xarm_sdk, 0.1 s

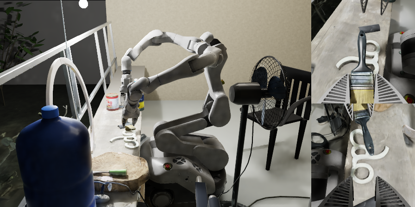R 550 15 176, 2 42 -91, 100 -4 0, 49. L 548 231 154, 11 -55 -83, -98 -18 -2, 53. Camera 558 1842 877, -11 -93 -34, -99 11 0
right.set_servo_cartesian([550.1, 15.4, 175.5, 179.8, -24.8, 87.9])
right.set_gripper_position(346)
left.set_servo_cartesian([547.5, 231.3, 153.8, -178.9, -34.2, -80.5])
left.set_gripper_position(376)

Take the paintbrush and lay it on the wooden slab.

right.set_servo_cartesian([547.0, 3.4, 171.6, 179.9, -24.9, 82.6])
right.set_gripper_position(508)
left.set_servo_cartesian([551.6, 255.9, 155.5, -177.6, -34.3, -76.6])
left.set_gripper_position(89)
